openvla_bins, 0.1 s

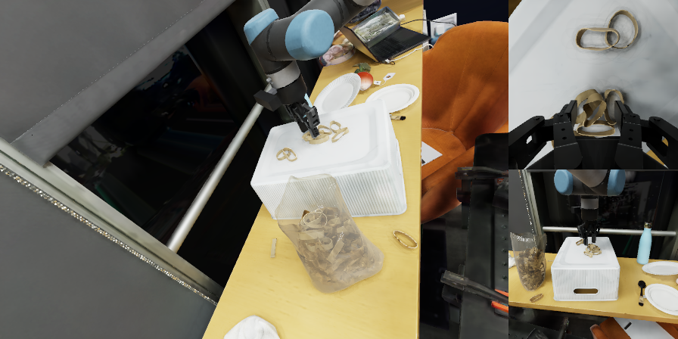R 150 -111 684, 48 67 57, -38 -42 82, 44. Camera 583, -48 -67 -57

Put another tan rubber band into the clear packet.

128 128 128 128 128 128 133
